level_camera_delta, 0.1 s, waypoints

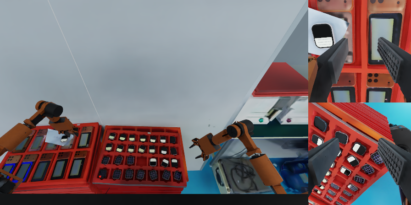R 229 804 375, -25 95 18, 44 28 -85, 54. L -515 813 495, -2 99 14, 99 0 10, 43. Base. Camera 926, 0 72 69, 100 0 0

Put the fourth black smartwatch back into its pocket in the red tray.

R501500500500500500501 L423489502501494504501
